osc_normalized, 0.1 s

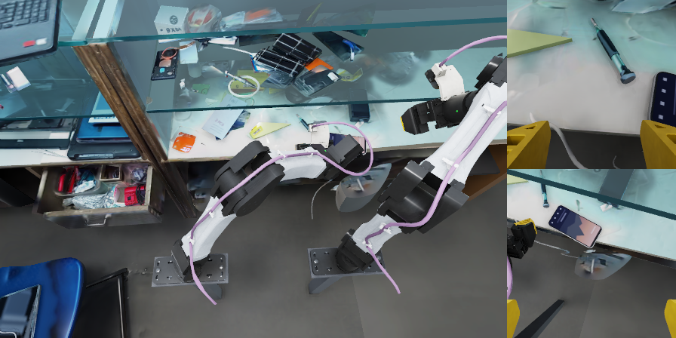R 262 -384 704, 52 15 -84, 28 -96 0, 93. L 352 -161 466, 82 7 -57, 8 -100 0, 58. Camera -170 35 1261, 49 -1 -87, -5 -100 -2

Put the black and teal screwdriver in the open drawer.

[0.003, 0.003, 0.001, 0.000, 0.000, 0.000, -1.00, 0.057, -0.055, -0.005, -0.021, -0.016, 0.009, -0.22]
